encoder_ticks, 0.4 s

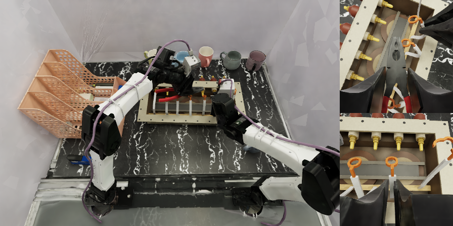R joints 35 79 47 0 35 17, 361 -157 162, 91 -6 -42, -5 -100 4, 10. L joints -30 115 107 -35 38 22, 398 -40 217, 20 -83 -53, -95 -30 11, 31. Camera -94 31 847, 51 2 -86, 1 -100 -2
2442,2942,2588,2052,2445,2241,10,1708,3356,3269,1650,2480,2293,31

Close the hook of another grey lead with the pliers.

2431,2950,2607,1987,2448,2274,25,1708,3354,3268,1650,2480,2293,4
